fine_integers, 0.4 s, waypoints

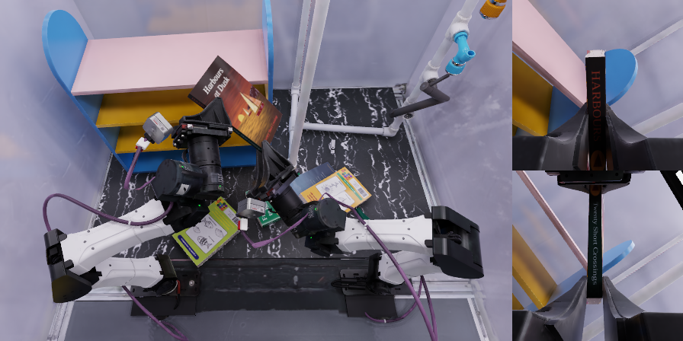R 201 19 404, 65 58 49, -9 -58 81, 15. L 266 116 478, 96 15 24, -12 -56 82, 14. Camera -181 18 963, 51 2 -86, 0 -100 -3
20099,1853,40368,8141,11629,23465,1546,26594,11559,47773,13477,8863,18800,1386

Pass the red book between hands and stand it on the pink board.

20202,1898,40136,8114,11776,23239,4726,26587,12412,48111,13264,9256,18843,0
